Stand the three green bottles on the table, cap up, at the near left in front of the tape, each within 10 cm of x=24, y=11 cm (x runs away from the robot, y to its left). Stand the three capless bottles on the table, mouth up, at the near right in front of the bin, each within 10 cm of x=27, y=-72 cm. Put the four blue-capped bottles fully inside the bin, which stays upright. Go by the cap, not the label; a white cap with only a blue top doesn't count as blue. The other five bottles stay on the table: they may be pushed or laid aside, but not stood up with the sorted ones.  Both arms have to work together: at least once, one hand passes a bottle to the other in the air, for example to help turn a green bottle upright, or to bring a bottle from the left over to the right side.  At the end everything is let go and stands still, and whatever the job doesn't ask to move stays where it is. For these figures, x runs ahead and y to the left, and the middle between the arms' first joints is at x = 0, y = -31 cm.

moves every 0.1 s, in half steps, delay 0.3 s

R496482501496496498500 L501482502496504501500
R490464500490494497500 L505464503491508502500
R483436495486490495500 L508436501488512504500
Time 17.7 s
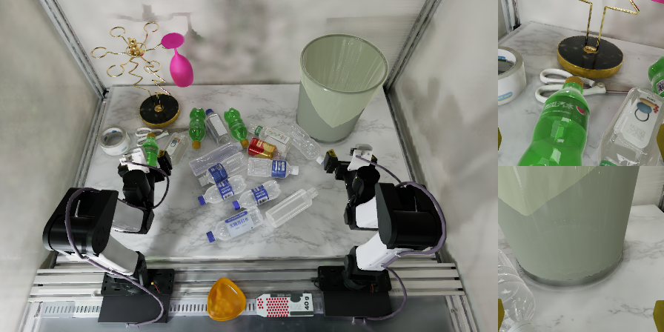C560 R578709382503521598600505496093 L417709381483521596597488520093

R477414493485486494500 L510418503487514505500
R462420484474482493500 L515424496478516507500
R450440475464478493500 L520440490466520509500
R436444464455476492500 L528440483459522509500
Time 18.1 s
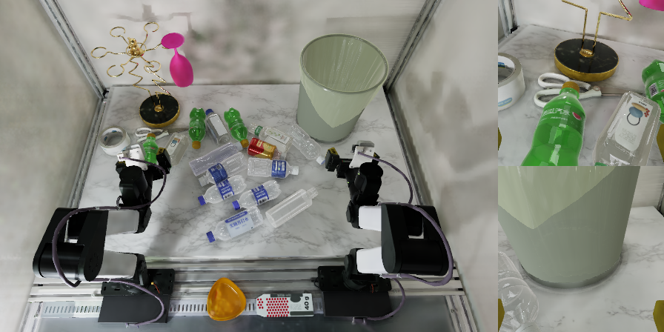C560 R577702382502523597600504497093 L418702381485522596598488517093

R429438454451476490500 L531430481455524510500
R420426443451476490500 L537416473455528510500
R419418436453478489500 L545410467453530511500
R423424428453482486500 L551412458450530511500
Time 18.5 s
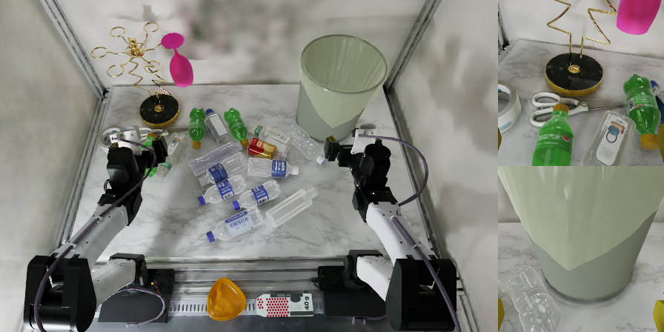C560 R570685380494531595600501506093 L421686381492529595599492510093

R429426426453486486500 L557412453450532511500
R432434426452488484500 L563422453449532512500
R435440427452492484500 L562430449447532511500
R435440424455492485500 L558434447450530511500
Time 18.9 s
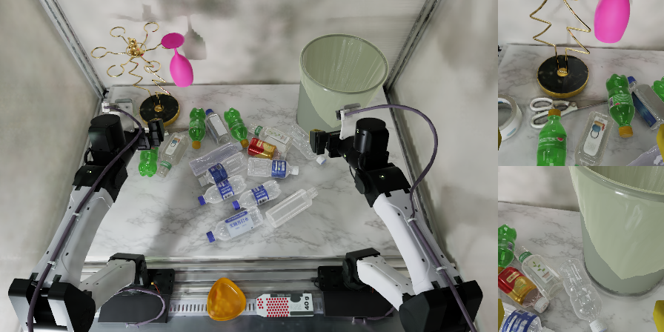C560 R553666374480546586597499523093 L426664380501543590600497500093

R437436423458494485500 L552434444453528511500
R446438428462498484500 L545444444457524511500
R454444432465500484500 L542452447459522509500
R472464438469502483500 L532472447463518508500
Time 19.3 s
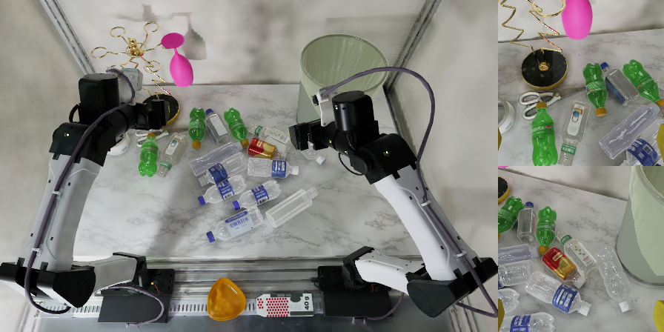C560 R537650366472561574593499536093 L435646378511558581599500486093

R485478446473504485500 L528484448466516509500
R508498458479506486500 L516506449472512507500
R521508471486508488500 L508514458479510506500
R526512482491510489500 L501520466484506505500
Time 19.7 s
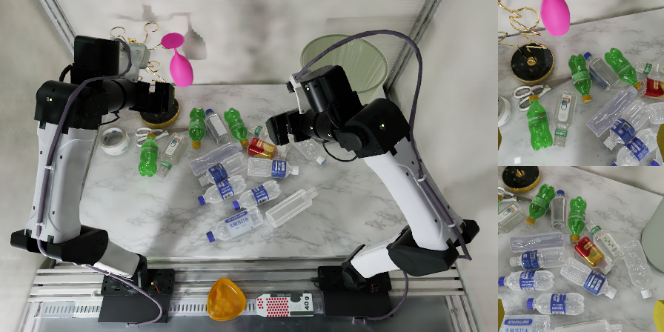C560 R523638358469571563590501543093 L442633376516568572597500478093

R519504488497508492500 L503510478491506502500
R514498492499506496500 L506502485496506501500
R512496496 L507500489498506501500
R509496498 L505498491
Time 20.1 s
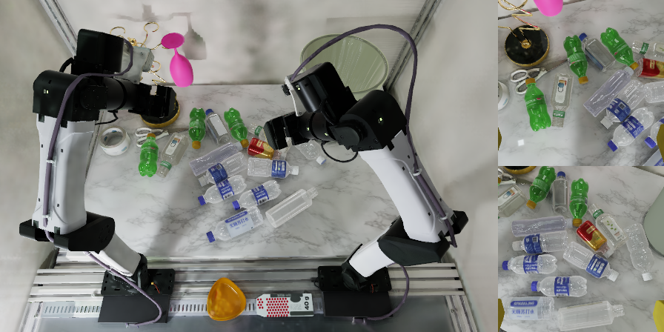C560 R523639354473576558591500542093 L443634372516574565597500475093

R504498499 L503498495
L502496496
L502496499
L502496499
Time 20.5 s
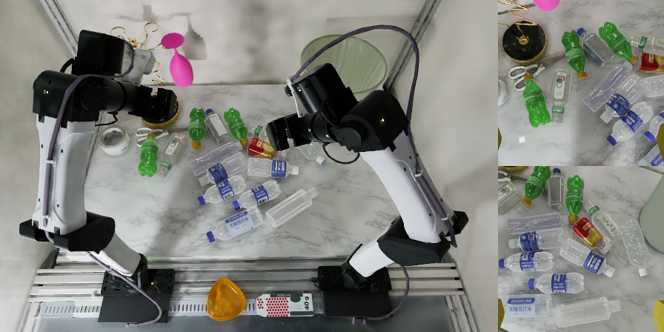C560 R525638354475577559591499541093 L443635371517576563596501474093

hold
hold
hold
hold
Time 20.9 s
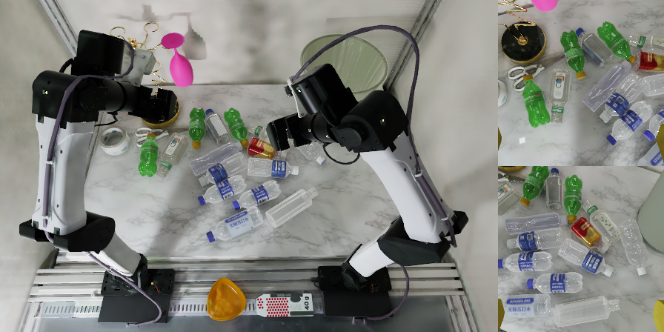C560 R525638353476577559592499540093 L444635370518575563596501472093

R481514502498490491478 L499520508497500500478
R462530504495480481478 L498540517494500502478
R445548508493472472488 L499562524492500503489
R441558508491466466500 L498560532497500502500
R444560506492464463500 L496552537503502500500
R448556505494462464500 L494546538507502499500
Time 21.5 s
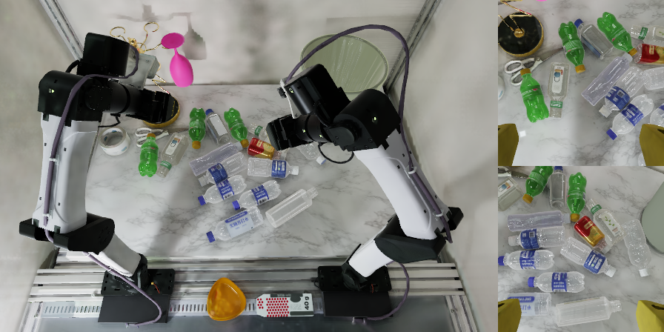C560 R521640354476579557590496544072 L444640370517579558596501472072

R448558502496460462500 L491546540509500498500
R450560501496460462500 L491548540510500500500
R450562501496460462500 L492550542510500500500
R453564501496460462500 L491552540510500500500
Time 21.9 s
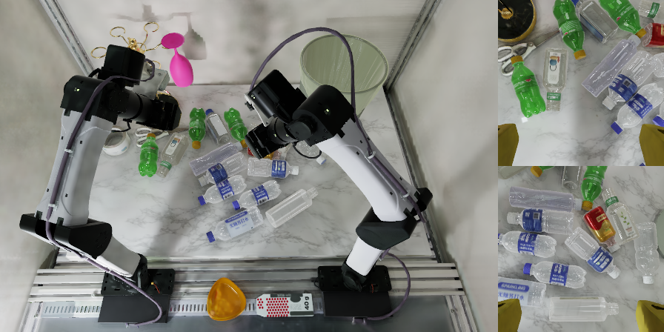C560 R510650355480585548579485559071 L444654373515585551595501470072

R456564502496460462500 L489552541510500500500
R457566501494460464500 L489550541509500498500
R458566498494460464500 L489550541509500498500
R459570496494458464500 L491554540509500498500
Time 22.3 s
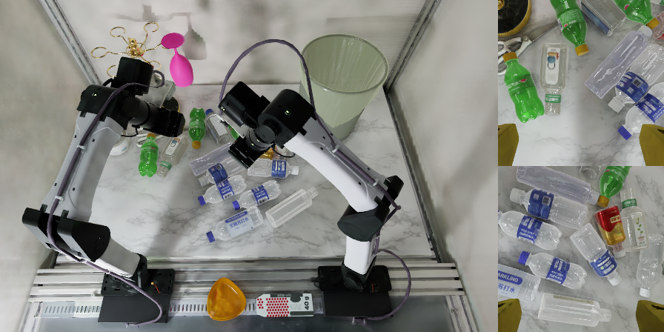C560 R500661355486589543563475573071 L444666377514587548595502468072

R459572494496458462500 L490562539507500499500
R462572494496458462500 L488568540506500501500
R462572494497458464500 L488568543
R463572496497458464500 L487572545503498500500
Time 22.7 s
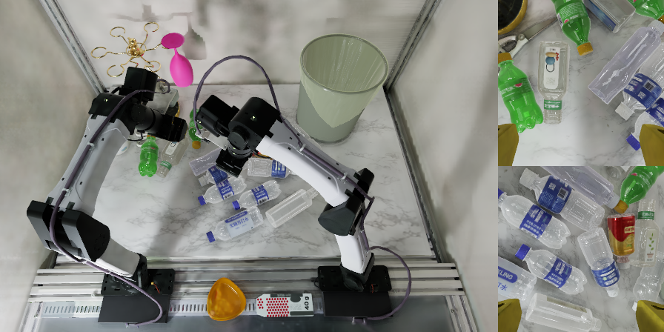C560 R492671355493592538543468584071 L443676380514587547594502467072

R465574494497458464500 L487580548
R463576496497458467500 L485584550500498500500
R465578494497458467500 L483584546498500501500
R465578494498458468500 L483580546
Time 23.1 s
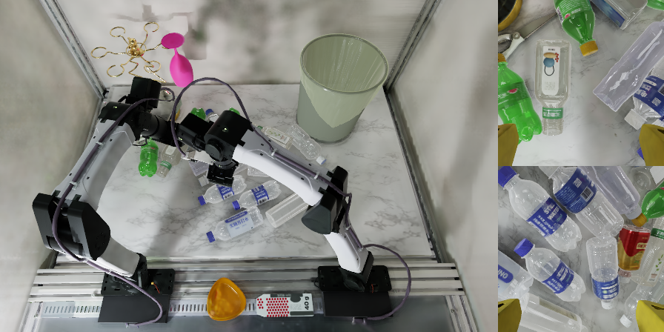C560 R485683354501593536520465591071 L443686383514588546594503467072

R463580496499458470500 L480580549500500500500
R463580496501458472500 L477580546
R476558499501470479500 L480558539
R483556501500472480500 L480552536499498498500
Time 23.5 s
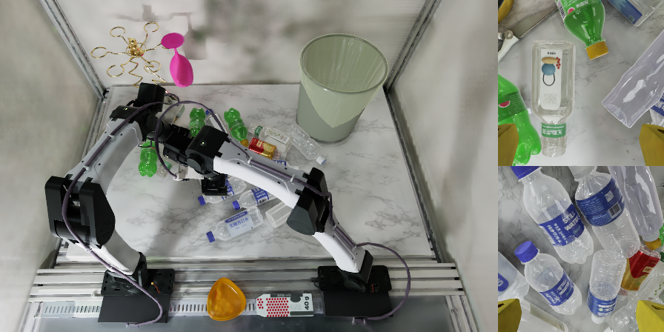C560 R479695352509593535497465594071 L441698388513589543594503466072

R487556503500476480500 L480544536
R488560501498476478500 L478544537
R492558496497480480500 L480532533
R495550497498482481500 L483520534503498498500
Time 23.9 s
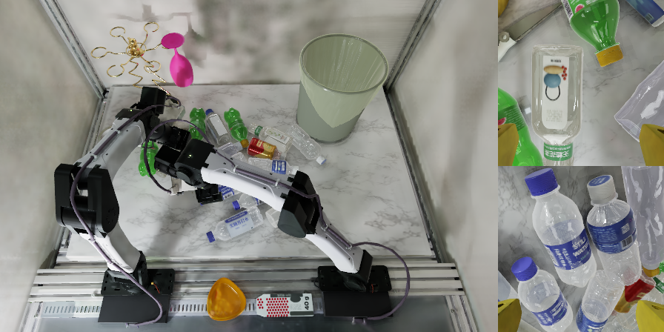C560 R474702351510592537480465592071 L440706393513590542594503466072

R496538498499484486500 L483514534
R497536500499486486500 L482516532
R500538500499486486500 L482514532
R502542499499486486500 L483512531503498498500
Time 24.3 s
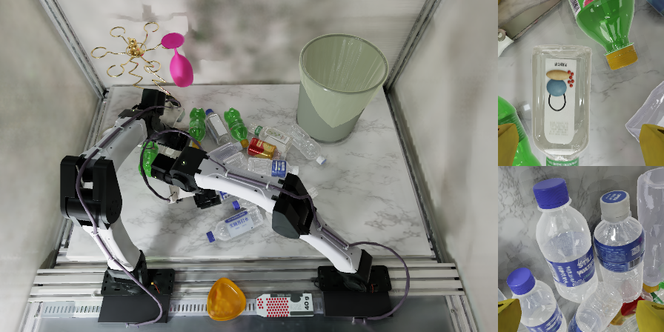C560 R471708351513592538471467590071 L438712395513591539594502466072

R500538497497488487500 L483510531
R505542496496488485500 L483512531
R508538497496490485500 L484510525
R508534497496492485500 L486506521
